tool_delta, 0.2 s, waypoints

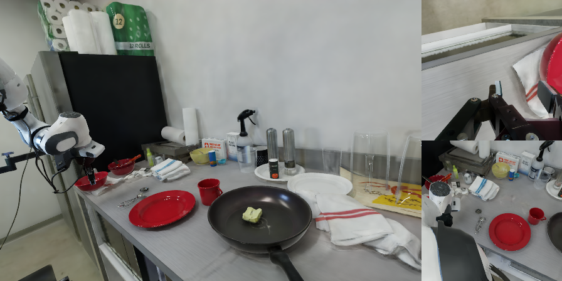R -610 316 911, -21 91 35, -54 -40 74, 46. Camera 426, -3 22 97, 99 14 0

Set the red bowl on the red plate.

R505548517491499511499
